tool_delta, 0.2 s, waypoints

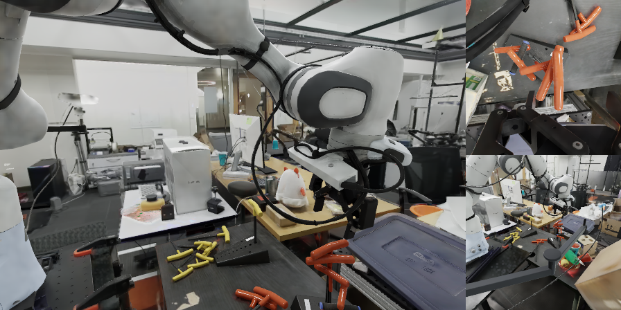R 210 251 453, -7 98 20, -34 -21 92, 88. Camera 570, 0 20 98, 100 2 0

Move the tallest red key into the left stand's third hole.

R500499506501501499460
